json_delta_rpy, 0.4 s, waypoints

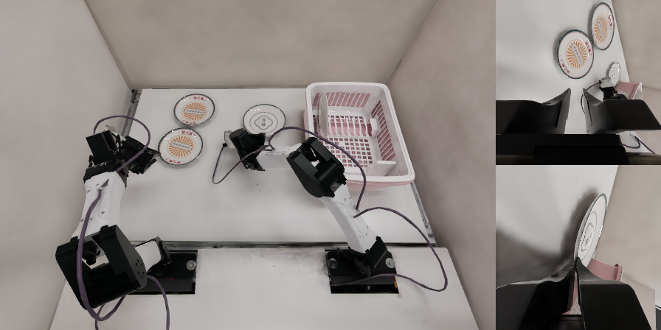R 490 -14 18, 86 -11 -49, 49 -3 87, 4. L 315 347 151, 74 -8 -67, 50 -59 63, 28. Camera -104 39 843, 48 0 -88, -1 -100 -1

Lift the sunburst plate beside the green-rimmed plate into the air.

{"right": {"position": {"x": 0.0, "y": -0.4, "z": 21.4}, "rotation": {"roll": 1.0, "pitch": -0.2, "yaw": 0.1}, "grip": 0.00}, "left": {"position": {"x": 23.7, "y": -3.7, "z": -93.4}, "rotation": {"roll": -26.2, "pitch": -3.8, "yaw": -0.4}}}
